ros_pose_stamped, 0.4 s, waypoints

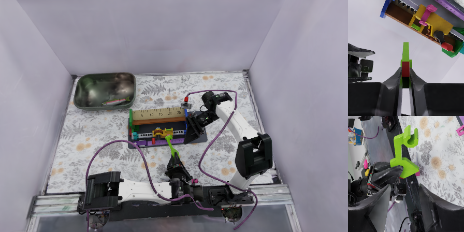R 226 -100 194, -27 83 -49, 56 -27 -78, 48. L 165 -49 149, 89 -8 -45, -17 87 -47, 8. Camera -81 -27 966, 48 -3 -88, -4 -100 1
right_pose: {position: {x: 0.2256, y: -0.0996, z: 0.1938}, orientation: {x: -0.796, y: -0.330, z: -0.038, w: 0.506}}
right_gripper: {position: 0.0476}
left_pose: {position: {x: 0.1647, y: -0.0487, z: 0.1490}, orientation: {x: -0.199, y: 0.828, z: -0.166, w: 0.497}}
left_gripper: {position: 0.0078}

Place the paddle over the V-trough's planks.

right_pose: {position: {x: 0.2147, y: -0.1108, z: 0.1651}, orientation: {x: -0.798, y: -0.347, z: -0.028, w: 0.493}}
right_gripper: {position: 0.0484}
left_pose: {position: {x: 0.1828, y: -0.0110, z: 0.1762}, orientation: {x: -0.371, y: 0.773, z: -0.233, w: 0.459}}
left_gripper: {position: 0.0000}
